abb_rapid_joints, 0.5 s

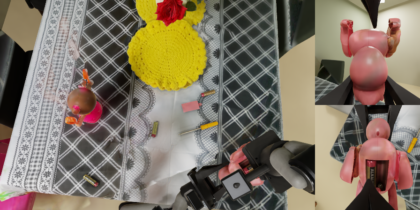R joints -106 60 -100 -123 13 26 -69, 356 -158 256, -7 -8 -99, 92 38 -10, 0. L joints 5 29 -55 -98 10 -49 -12, 350 -122 167, 38 -80 46, -90 -43 0, 36. Torso joints 616. Base. Camera 359 96 804, 28 -8 -96, -12 -99 5
T_ROB_R: MoveAbsJ [-105.7,60.3,-100.2,-122.6,13.2,25.7,-69.2], vmax, fine, tool0;
T_ROB_R: g_MoveTo 0.0;
T_ROB_L: MoveAbsJ [5.2,29.3,-55.4,-97.8,9.7,-48.9,-12.4], vmax, fine, tool0;
T_ROB_L: g_MoveTo 36.1;
Set_torso [616.4];
Set_base [0.0,0.0,0.0];

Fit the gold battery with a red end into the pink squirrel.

T_ROB_R: MoveAbsJ [-105.7,60.0,-100.0,-122.6,13.2,25.6,-69.1], vmax, fine, tool0;
T_ROB_L: MoveAbsJ [5.0,29.4,-55.3,-98.1,9.9,-48.8,-12.2], vmax, fine, tool0;
T_ROB_L: g_MoveTo 0.0;
